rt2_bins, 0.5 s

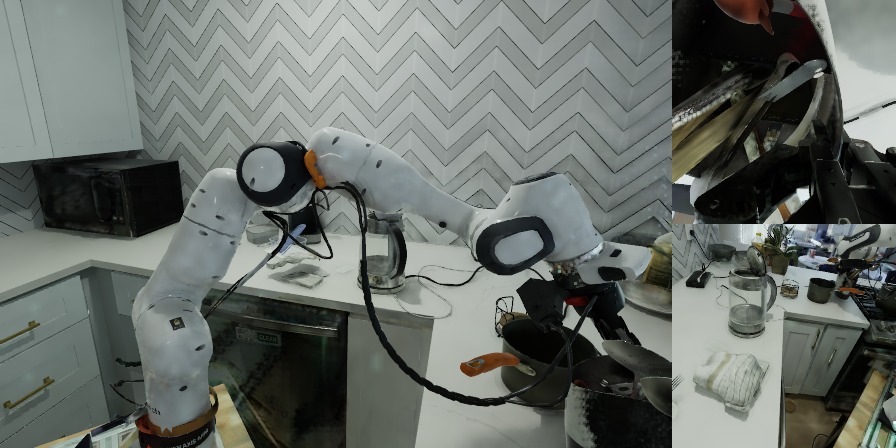R 623 -473 159, 28 -44 -85, 72 68 -11, 4. Camera -47 -659 549, 50 82 -28, 86 -52 0

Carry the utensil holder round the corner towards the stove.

0 128 128 117 128 128 128 254
